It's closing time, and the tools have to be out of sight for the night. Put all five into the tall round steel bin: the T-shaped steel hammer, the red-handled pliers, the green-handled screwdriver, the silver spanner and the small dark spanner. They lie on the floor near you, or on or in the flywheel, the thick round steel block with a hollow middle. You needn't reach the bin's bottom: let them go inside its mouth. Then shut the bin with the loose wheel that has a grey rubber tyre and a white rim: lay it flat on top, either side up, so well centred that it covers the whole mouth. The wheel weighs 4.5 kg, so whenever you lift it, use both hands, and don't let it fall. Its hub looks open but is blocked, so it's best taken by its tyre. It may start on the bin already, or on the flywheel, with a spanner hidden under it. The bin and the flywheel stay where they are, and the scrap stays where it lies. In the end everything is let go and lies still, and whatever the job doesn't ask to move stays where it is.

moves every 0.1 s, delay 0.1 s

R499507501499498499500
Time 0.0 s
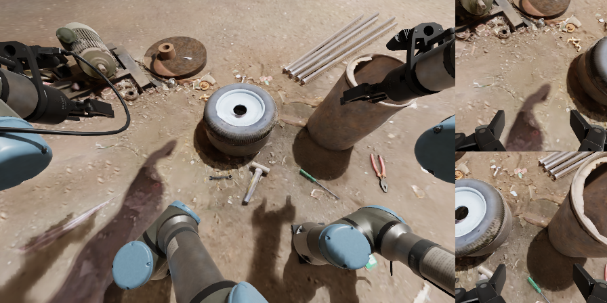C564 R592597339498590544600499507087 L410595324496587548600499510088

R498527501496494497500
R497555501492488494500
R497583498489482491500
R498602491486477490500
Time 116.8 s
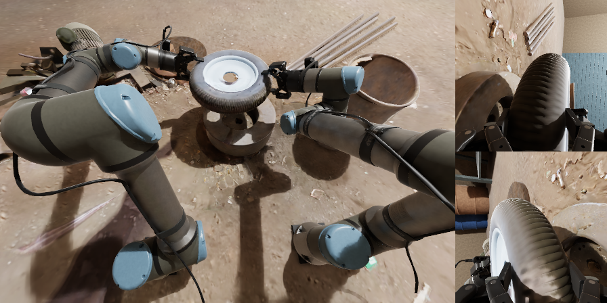C564 R537627395433549555539587470074 L473628417592536515535407507075

R533472497 L532473497
R533472497 L532472496
R533472497 L532473496
R532472497 L531473496
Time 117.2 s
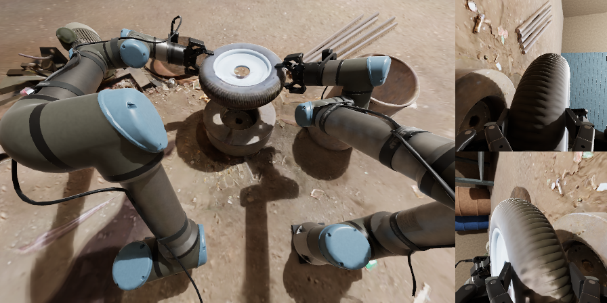C564 R549618394432549555539587470074 L485620416592536515535407507075

R533472497 L532473497
R533472497 L532472496
R533472496501500501490 L532472496
R533472496 L531472495
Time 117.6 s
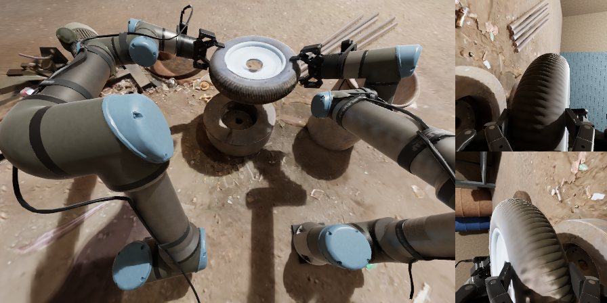C564 R560610392432549555539587469074 L496612415592536515535407507075

R533472496 L532473496501499500490
R533471496 L531472496
R533472496 L531472496
R532472496 L531473495
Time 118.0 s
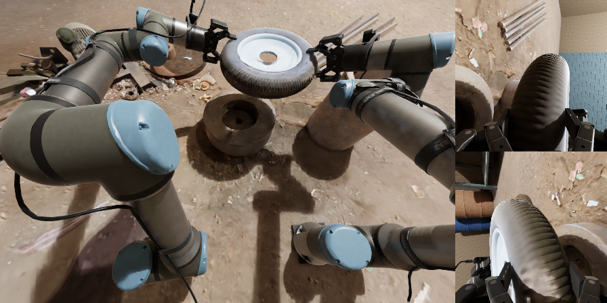C564 R571602391432549555538587469074 L507604413592536516535407507074

R532471496 L531472496
R532471496 L531472496
R533472496 L532472496
R533473496 L532473495
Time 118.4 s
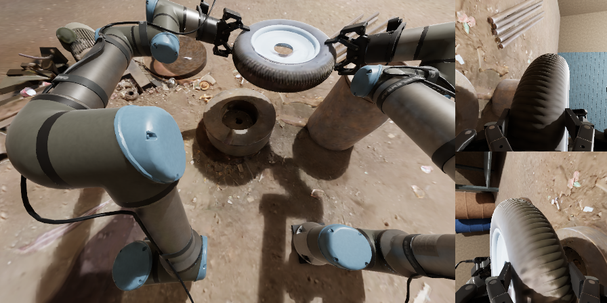C564 R582594390432549554538587469074 L518596412592536516535407508074

R528479496 L527479496
R522485497501499500490 L521486497
R517490498 L516491498
R516490498 L515491498
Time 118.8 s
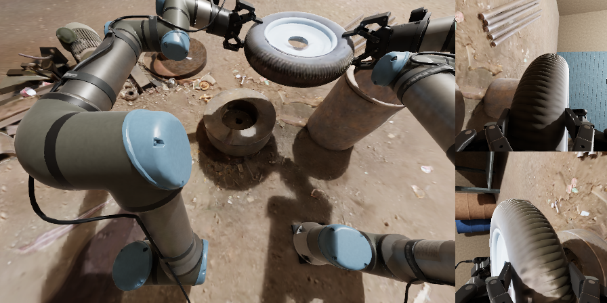C564 R592589389432549554538587469074 L528590411592536516535407507074

R516491498 L515492498
R512493499 L511493499
R512494499 L511495499
R513496499 L512496498501499500490
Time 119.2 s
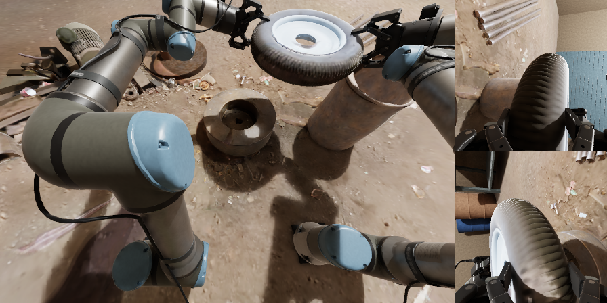C564 R596587388431549554538587470074 L532588410592536516535407507074

R518495498 L516496497
R518496498 L517496497
R518496498 L517496497
R513496499 L512496499
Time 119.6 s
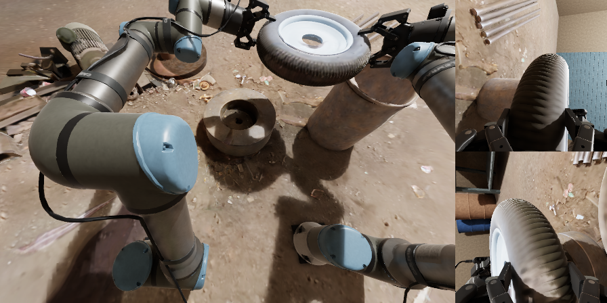C564 R602587388431549554538587470074 L538588409592536517535407508074

R513495499 L512496498
R513496498 L513497498
R518496498501499500490 L517497497
R517496498 L516497498501500501490
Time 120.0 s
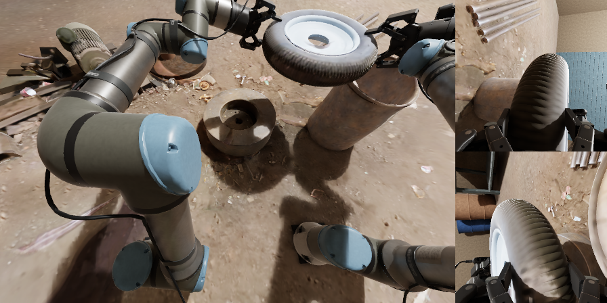C564 R607587387431549554538587469074 L542588409592536517535407508074

R518496499 L517496498
R511496499 L511497499
R512496499 L511497498
R512495499 L512497498
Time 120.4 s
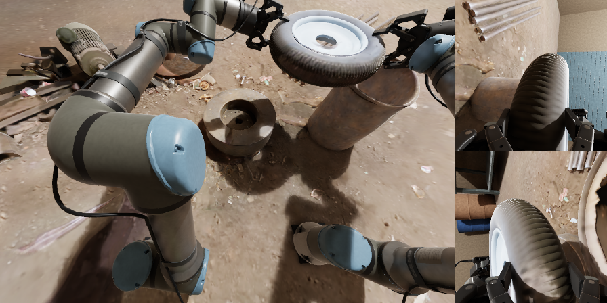C564 R612587387431549553538587470074 L548588408591537517536407508074

R517495498 L517497497500499500490
R517495498 L517497498
R515496498 L515497497
R515496499 L515496497
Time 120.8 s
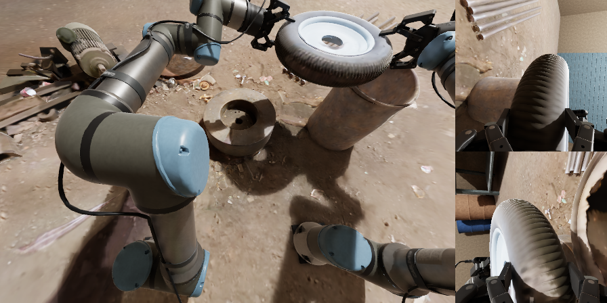C564 R617587386431549553538587470073 L553588407591537517536407509074

R515496499501499500490 L515496497
R517495499 L517496497
R517496498 L517496497
R514496498 L514496498
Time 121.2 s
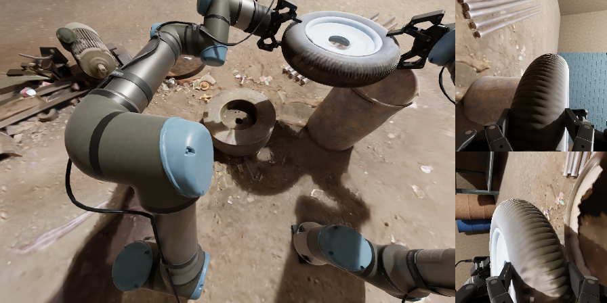C564 R623587386430549553538587470073 L558588407591537517536407509074

R514496498 L514496498
R514496499 L514496498
R517496499 L516496497
R517496499501499501490 L516496497
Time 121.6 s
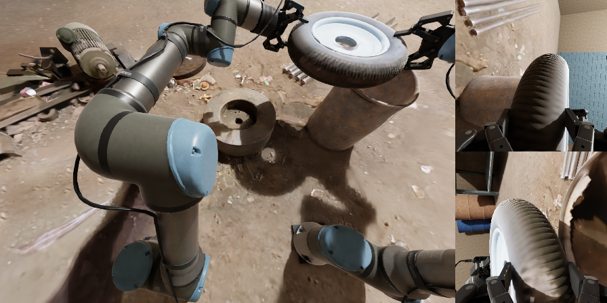C564 R628587385430549553538587470073 L563588406591537517536407509074

R513496499 L513496497
R513496499 L513496498502499500490
R513496498 L513496498
R517496498 L517496497
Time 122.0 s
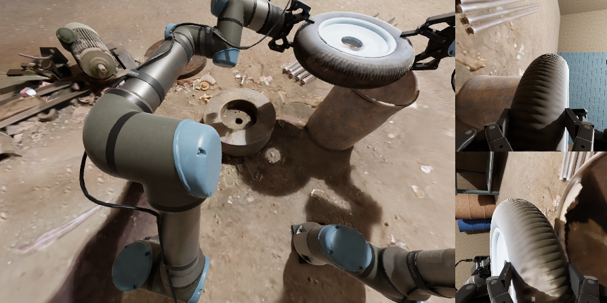C564 R633587385430548552538587470073 L568588405591537518536407509074

R517496498 L517496496
R512496499 L512496497
R512496499 L512496497
R513496499 L513496498
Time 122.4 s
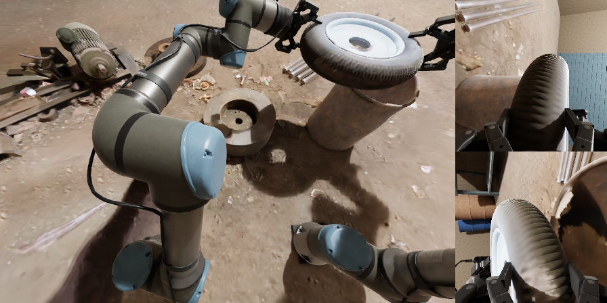C564 R638587384430548552538587470073 L573588404591537518536407509074

R518496499 L518495497
R517496499 L518495497501500500490
R512496499501499500490 L512495497
R512496499 L512496497
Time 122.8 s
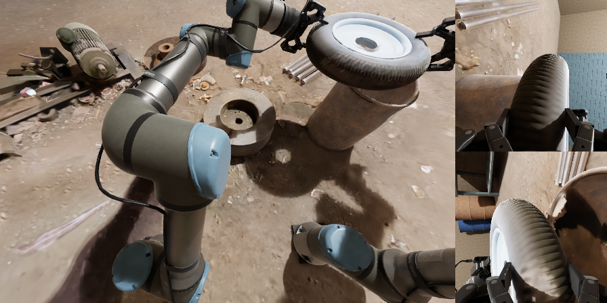C564 R643587384429548552538588470073 L578588404591538518537407509074

R513496499 L513496497
R518496499 L518496497
R517496499 L517496497501499500490
R512496499 L512496497
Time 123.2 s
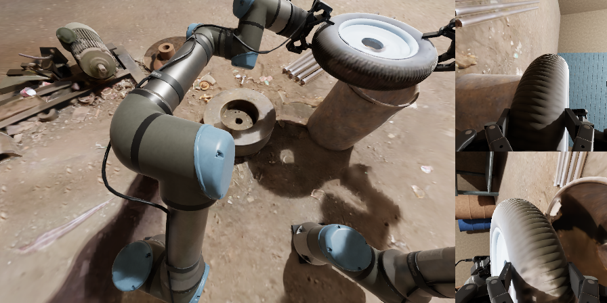C564 R648587383429548551538588470073 L583588403591538519537407509074

R512496499 L512496497
R513496499 L514496497
R518496499 L518496497
R517496499 L517496496
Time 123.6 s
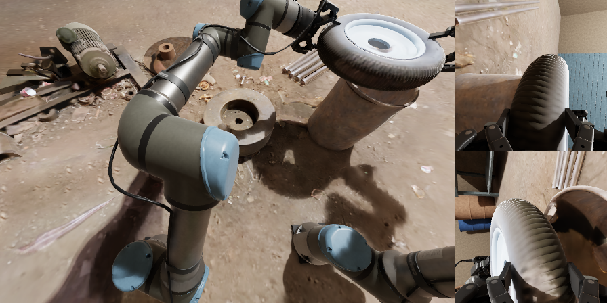C564 R653587383429548551538588470073 L588588403590538519537408510074

R513496499 L513496497
R512497499501499500490 L513497497
R514498499 L514498497
R517499499 L517499496
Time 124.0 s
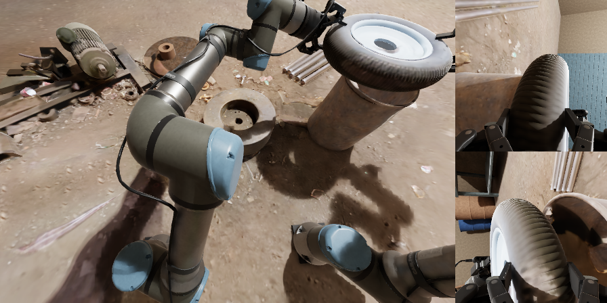C564 R658587382428548551538588470073 L593588402590538519537408510074

R517500498 L517499496
R517500498 L517499497501499500490
R511498499 L511498498
R510500500 L511499498
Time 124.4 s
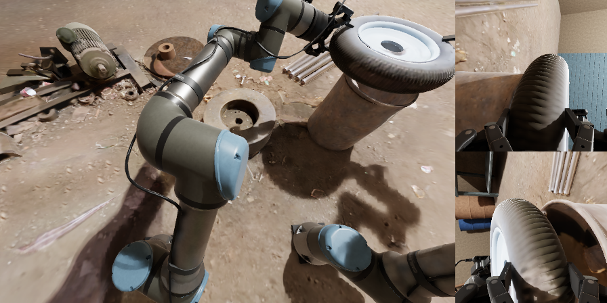C564 R664589382428548550538588471073 L598590401590538520537408510074

R510501499 L511501498
R515504499 L516503497
R515504498 L516503496
R515504499 L515503497
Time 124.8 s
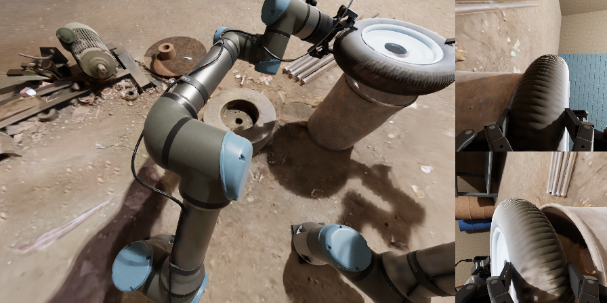C564 R668591381428548550538588471073 L602592401590538520537408510074

R514503499 L514502497
R512502499 L513502497
R509500499 L509500498
R506502499 L506501498
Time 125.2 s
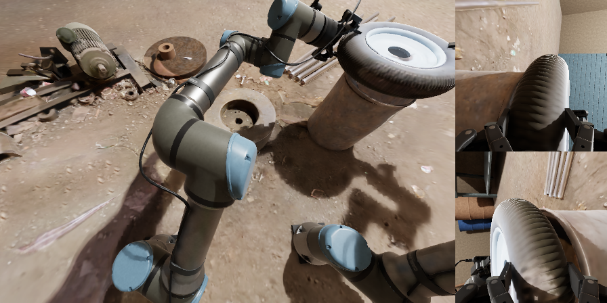C564 R672593381428548550538588471073 L607594400590538520537408510074

R503504500 L504503499
R503505500 L504505498
R503506500 L504505498
R503504500 L504503498
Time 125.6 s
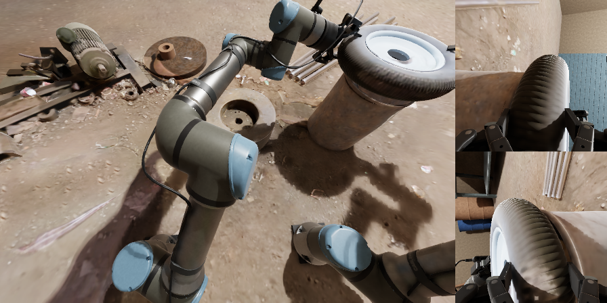C564 R674595381428548550538588471073 L608596400590538520537408510074

R503504500 L504503498
R502503500 L503502498
R502503500 L502502498
R502502500 L502501498
